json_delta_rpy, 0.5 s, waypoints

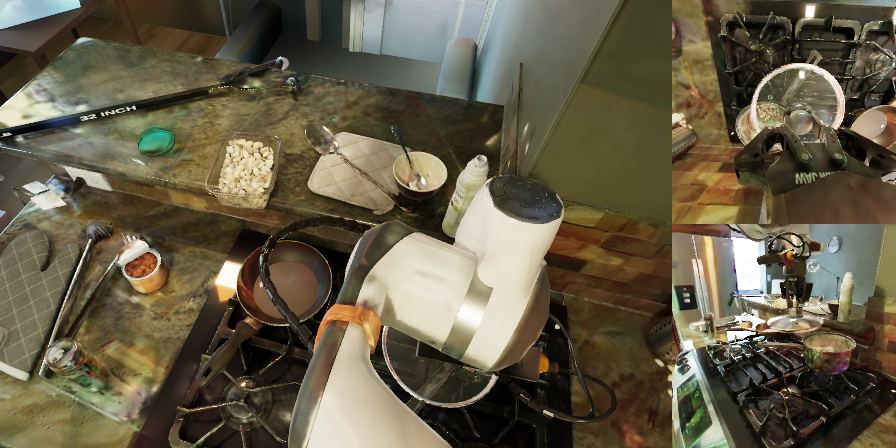R 522 -92 258, 3 -1 -100, -7 100 -1, 44. Camera 219 2 896, 57 17 -80, 30 -95 1

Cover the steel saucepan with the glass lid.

{"arm": {"position": {"x": 63.5, "y": -67.7, "z": -8.8}, "rotation": {"roll": 0.4, "pitch": 1.7, "yaw": -7.7}, "grip": 0.05}}
